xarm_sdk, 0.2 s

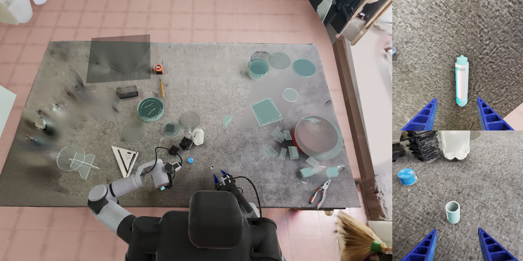R 318 -104 51, 80 43 -41, 48 -88 0, 48. L 263 203 82, 4 -4 -100, -76 -65 -1, 48. Camera 77 31 1325, 38 0 -93, 1 -100 0
right.set_servo_cartesian([317.9, -103.7, 50.8, 179.8, -65.7, 28.7])
right.set_gripper_position(398)
left.set_servo_cartesian([263.1, 203.1, 81.7, -179.5, -3.3, -49.8])
left.set_gripper_position(394)

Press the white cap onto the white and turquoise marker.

right.set_servo_cartesian([314.5, -101.9, 45.8, 179.7, -66.3, 28.8])
right.set_gripper_position(392)
left.set_servo_cartesian([258.5, 203.1, 78.0, -179.2, -2.4, -50.3])
left.set_gripper_position(393)
